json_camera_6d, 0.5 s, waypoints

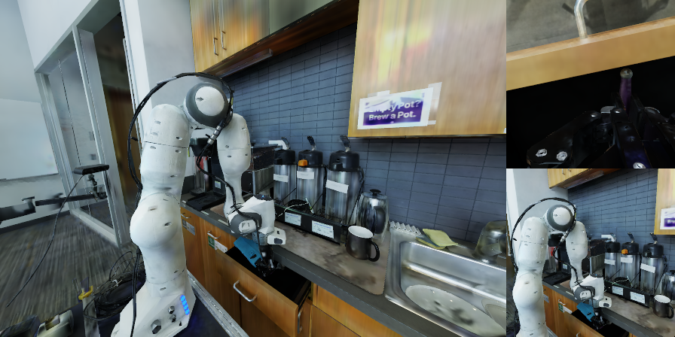R 41 443 659, 2 98 18, -58 -14 81, 12. Camera 625, -2 -98 -19
{"arm": {"position": [0.041, 0.443, 0.659], "rotation": [-0.818, 0.118, -0.563, -0.575, -0.141, 0.806], "gripper": 0.012}}

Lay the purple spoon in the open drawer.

{"arm": {"position": [0.044, 0.473, 0.666], "rotation": [-0.782, 0.134, -0.608, -0.623, -0.136, 0.770], "gripper": 0.028}}
